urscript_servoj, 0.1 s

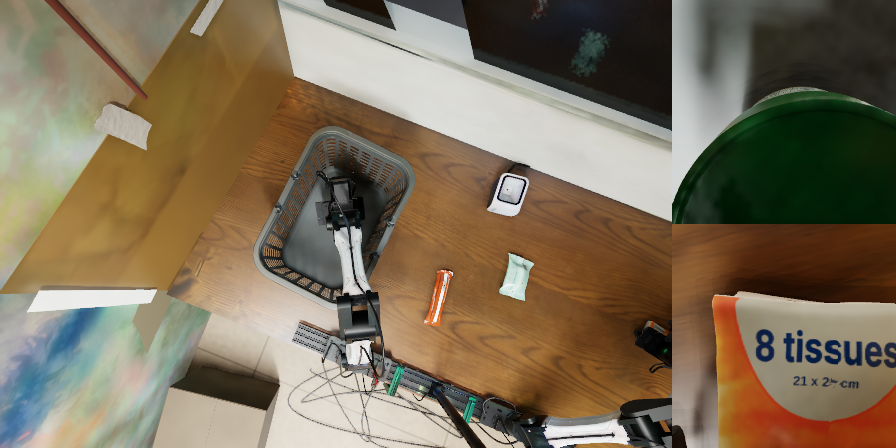R joints -43 134 99 -42 -11 -31, 387 -560 16, 30 -2 -95, -15 -99 -3, 71. L joints 28 115 87 -43 0 -2, 395 467 93, 27 17 -95, 50 -87 -1, 89. Camera 180 396 1390, 13 5 -99, 37 -93 0
servoj([-0.7554, 2.3374, 1.7348, -0.7310, -0.1994, -0.5356]) # right
rq_move(69) # right
servoj([0.4923, 2.0113, 1.5172, -0.7586, -0.0075, -0.0295]) # left
rq_move(21) # left

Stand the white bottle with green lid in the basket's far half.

servoj([-0.7516, 2.2805, 1.8491, -0.8631, -0.1932, -0.5324]) # right
rq_move(68) # right
servoj([0.4848, 1.9681, 1.7172, -0.9575, 0.0012, -0.0280]) # left
rq_move(25) # left
